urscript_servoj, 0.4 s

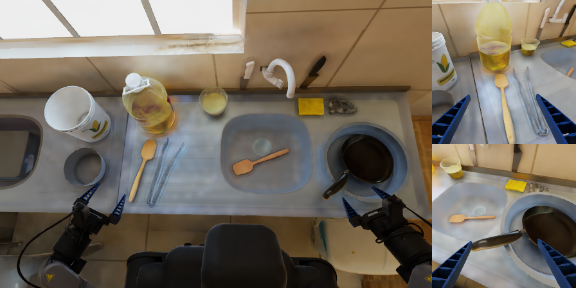R joints 50 -44 -71 -130 64 -65 51, 243 -418 178, 77 30 -57, 36 -93 -1, 101. L joints 27 22 69 -122 -67 -80 -37, 244 418 166, 89 -36 -26, -37 -93 0, 101. Camera 150 -15 1054, 29 7 -95, 2 -100 -7
servoj([0.8727, -0.7675, -1.2452, -2.2662, 1.1164, -1.1304, 0.8979]) # right
rq_move(0) # right
servoj([0.4663, 0.3873, 1.2000, -2.1260, -1.1652, -1.3991, -0.6398]) # left
rq_move(0) # left

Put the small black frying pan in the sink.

servoj([0.8459, -0.8663, -1.2025, -2.2750, 1.2241, -1.1714, 0.9055]) # right
